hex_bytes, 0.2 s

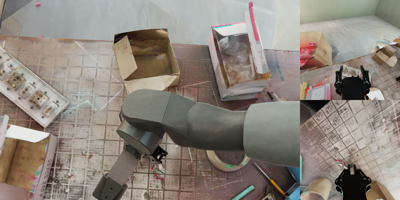R -8 939 189, 0 100 1, -82 -1 57, 12. L -326 736 351, 30 56 77, 94 -2 -35, 70. Camera 949, 0 95 31, 100 0 0

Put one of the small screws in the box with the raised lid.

7FE80080380C8197FBFFF800800800800800800000
